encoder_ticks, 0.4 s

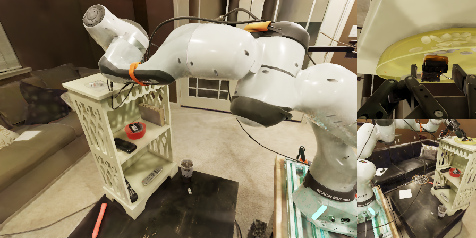R joints 47 58 -75 -66 9 118 65, 800 -71 759, 30 -73 -62, 93 38 0, 54. Camera 254 561 963, 39 -76 -51, -90 -44 -3
2585,2702,1190,1299,2152,3389,2789,54

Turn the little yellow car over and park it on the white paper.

2605,2689,1190,1266,2152,3410,2797,1
